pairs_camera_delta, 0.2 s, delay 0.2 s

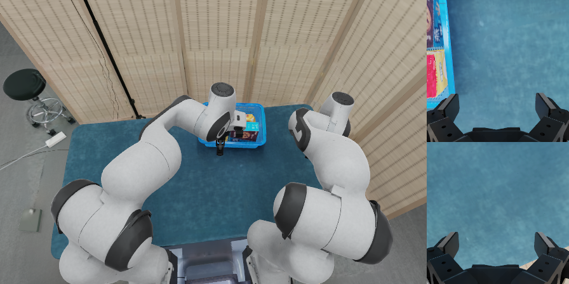R 414 27 1070, 1 51 86, 36 -80 47, 85. L 28 9 1016, 0 50 86, -4 86 -50, 85. Camera 1181, 0 -51 -86

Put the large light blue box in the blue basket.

R: position x=+0 y=+0 z=+0 rotation rx=+0.0 ry=+0.0 rz=+0.0 grip=+1 | L: position x=-1 y=+3 z=+0 rotation rx=-0.1 ry=-0.1 rz=+0.1 grip=+1
